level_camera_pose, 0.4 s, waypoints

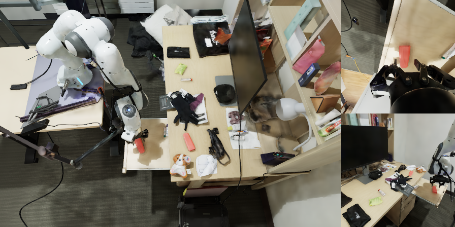R -180 1292 443, 2 99 -12, 93 2 37, 64. Camera 1275, 1 90 44, 100 -1 0
R455823361502599488593502537064

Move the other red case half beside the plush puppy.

R456833359503599488592502538064
